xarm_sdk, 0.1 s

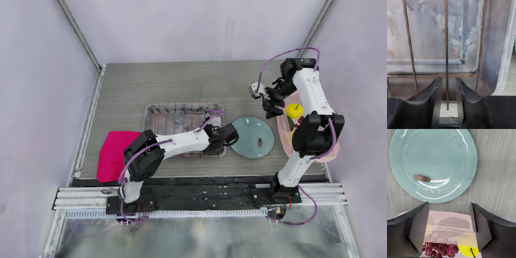R 324 -285 177, -2 48 -88, 100 4 -1, 60. L 218 -45 53, 48 -2 -88, -6 -100 -1, 17. Camera -154 37 941, 47 -1 -88, -5 -100 -1
right.set_servo_cartesian([324.1, -285.4, 176.6, -179.6, -28.6, 92.2])
right.set_gripper_position(594)
left.set_servo_cartesian([217.8, -44.6, 53.0, -179.2, -28.8, -4.0])
left.set_gripper_position(171)

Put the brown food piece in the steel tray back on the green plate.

right.set_gripper_position(597)
left.set_gripper_position(0)
